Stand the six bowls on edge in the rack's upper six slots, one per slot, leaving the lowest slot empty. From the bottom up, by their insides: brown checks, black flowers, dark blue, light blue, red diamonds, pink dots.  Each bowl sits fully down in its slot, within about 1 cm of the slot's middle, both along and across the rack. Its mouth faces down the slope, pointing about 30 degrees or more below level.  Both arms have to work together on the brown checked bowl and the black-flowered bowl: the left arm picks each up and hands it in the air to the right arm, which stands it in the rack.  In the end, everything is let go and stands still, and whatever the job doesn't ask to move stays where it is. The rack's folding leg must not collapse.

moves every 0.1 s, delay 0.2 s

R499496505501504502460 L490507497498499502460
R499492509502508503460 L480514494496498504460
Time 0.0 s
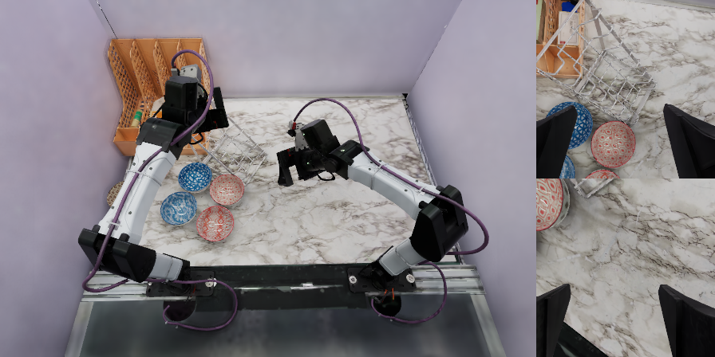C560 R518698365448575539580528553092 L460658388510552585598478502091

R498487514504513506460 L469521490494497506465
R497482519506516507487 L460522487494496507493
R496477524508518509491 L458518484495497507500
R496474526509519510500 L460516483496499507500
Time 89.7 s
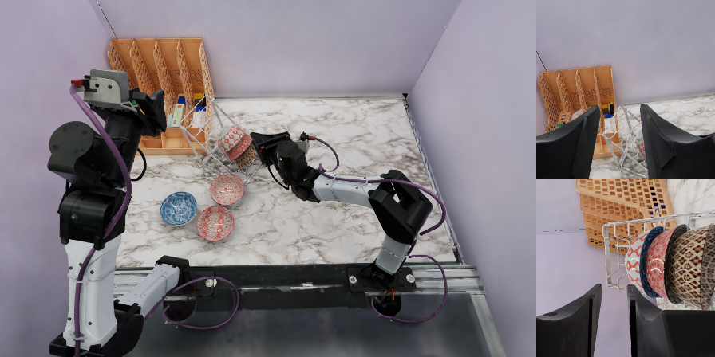C560 R487683389462515591516598490028 L444601356513482597599501486044

R459533473500480470500
R457542474499480468500
R457553474498480467500
R457557474498480466500
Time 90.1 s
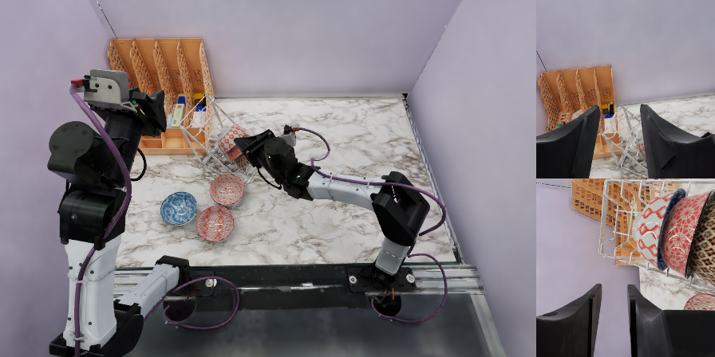C560 R476679382450519585535594500028 L444601356513482597599501486044

R459556473499479466500
R460553473500479467500
R461553473500479468500
R462555472500479468500
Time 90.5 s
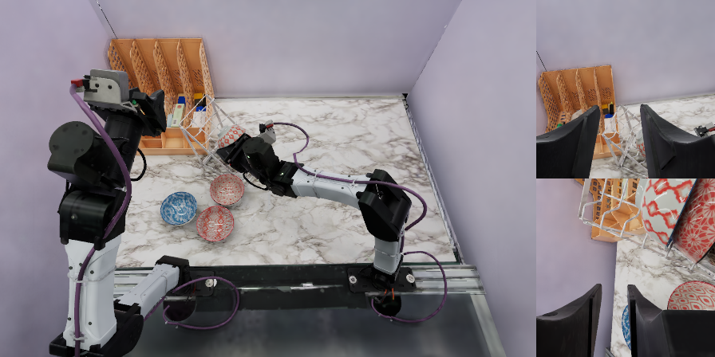C560 R464685377442529576555583510028 L444601356513482597599501486044

R464557471500479467500
R466558470501478467500
R469559469501478467500
R472559469501478468500
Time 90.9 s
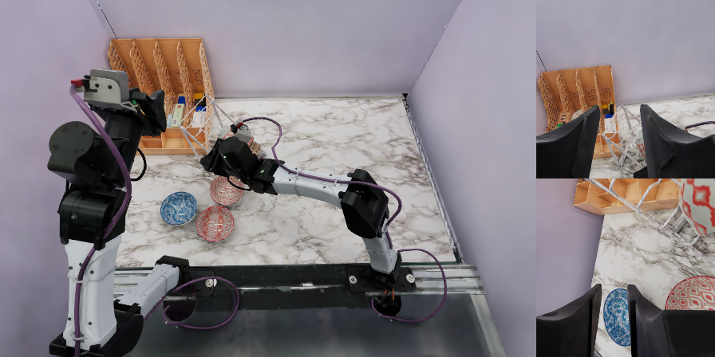C560 R453689372437537569567571523028 L444601356513482597599501486044

R483553475500483474500
R487553476500485475500
R491552477500486476500
R488547479500486478500
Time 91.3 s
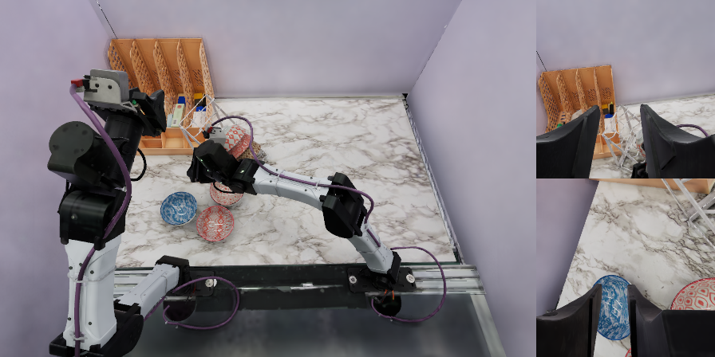C560 R441696366435548559575553540028 L444601356513482597599501486044

R492545480499488481500
R496547480498489482500
R498545482498490483500
R497541484499491485500
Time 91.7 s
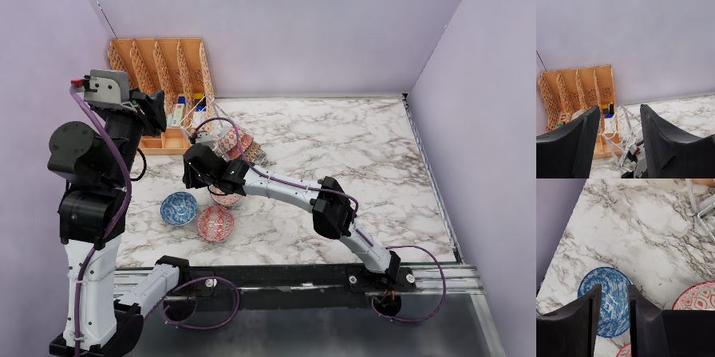C560 R437700363435554554576542549028 L444601356513482597599501486044

R496540484499491486500
R496541482498491486500
R496540483498492486500
R496540483498492486500
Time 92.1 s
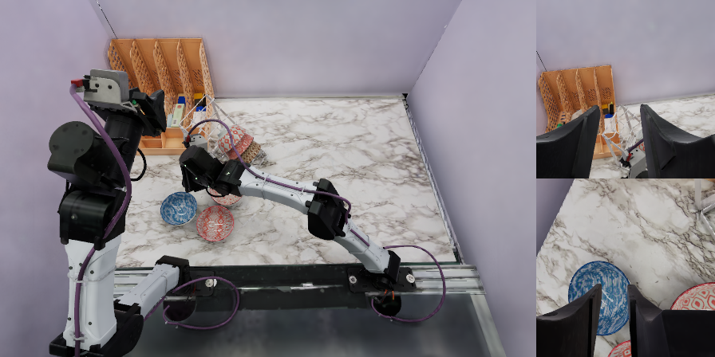C560 R436703362436557551576536555028 L444601356513482597599501486044

R499539484498493487500
R502538485497495488500
R504536487497496490500
R503532489497497491500
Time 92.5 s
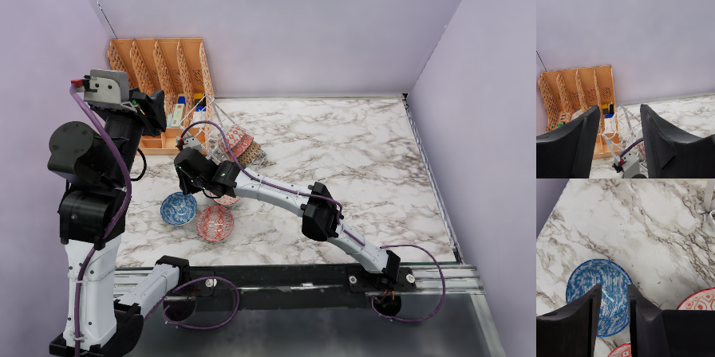C560 R434705361436559549575532559028 L444601356513482597599501486044

R502531489497497492500
R502531489497497492500
R501529490497497493500
R501521492497498495500
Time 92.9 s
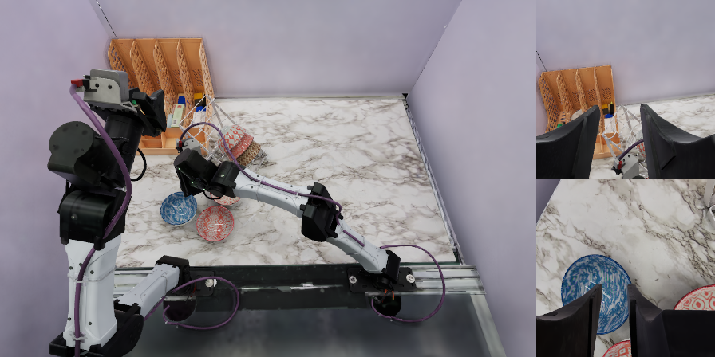C560 R434706360437560549575530559028 L444601356513482597599501486044

R501511496498499498500
hold
R499494502
R500494502
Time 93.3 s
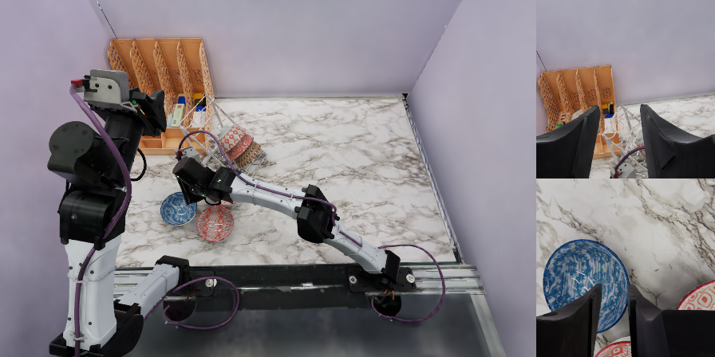C560 R435715357440567545575527560028 L444601356513482597599501486044

R500494502
R500494502
R500494502
R499494502
R499492502
R499492502
R499492502
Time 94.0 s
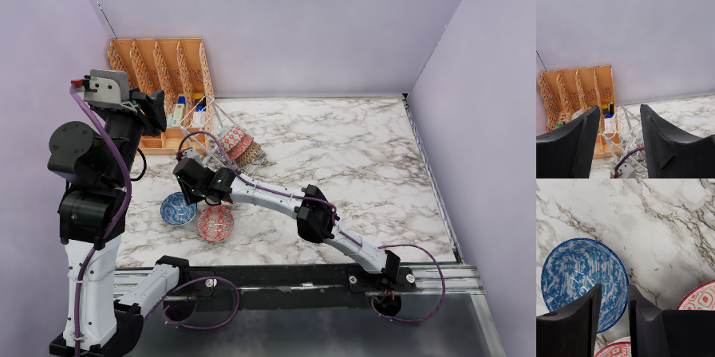C560 R435715357441567545575526561028 L444601356513482597599501486044

R500493502
R500493501
R500493501
R500493501
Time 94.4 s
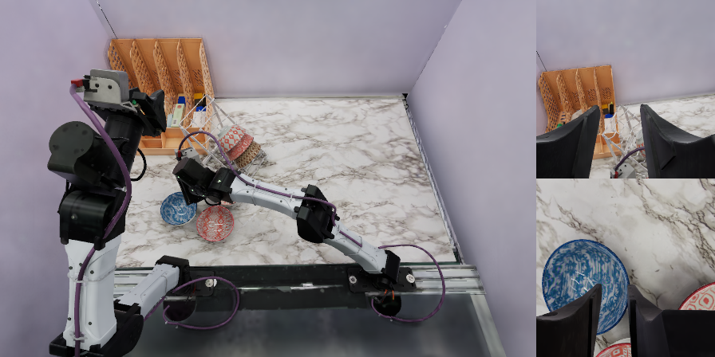C560 R435715357440566545575527561028 L444601356513482597599501486044

R500494501
R500496500
hold
hold
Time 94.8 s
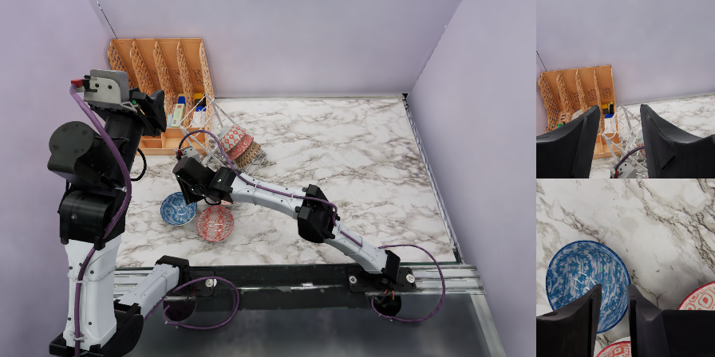C560 R435714357440566545575527561028 L444601356513482597599501486044

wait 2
R500512500
R500521500
R501526500500500499500
R499525500
